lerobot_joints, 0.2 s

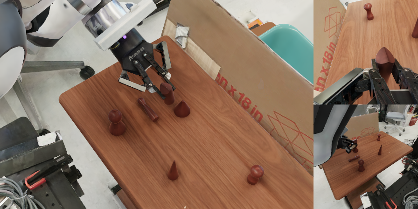R joints 11 49 25 -95 -73 94 -17, 604 132 89, 22 -81 -54, -97 -11 -23, 27. Camera 326 -242 769, 30 44 -85, 83 -56 0
{"j1.pos": 10.8, "j2.pos": 49.5, "j3.pos": 24.7, "j4.pos": -94.8, "j5.pos": -73.0, "j6.pos": 94.4, "j7.pos": -17.4, "grip.pos": 30}

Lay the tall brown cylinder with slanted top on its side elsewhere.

{"j1.pos": 4.9, "j2.pos": 39.3, "j3.pos": 24.8, "j4.pos": -105.5, "j5.pos": -69.2, "j6.pos": 101.3, "j7.pos": 8.7, "grip.pos": 0}
